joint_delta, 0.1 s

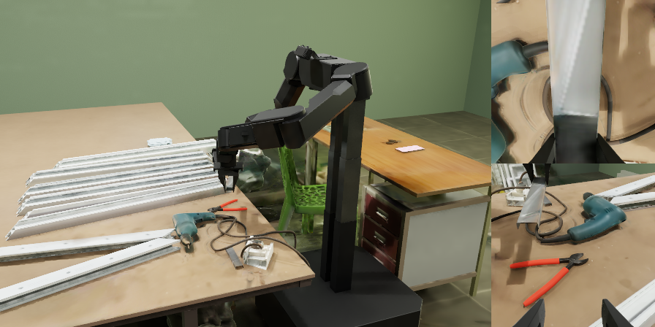R joints -9 33 22 -86 -27 49 2, 390 -128 117, 42 88 -21, 90 -43 0, 40. L joints 74 -30 -95 76 54 -61 -62, 449 155 137, -2 4 -100, -93 37 3, 25. Camera 947 1683 820, -32 -88 -34, -94 34 0

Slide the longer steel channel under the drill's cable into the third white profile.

R500500500500500500500501 L487593529410466473533475
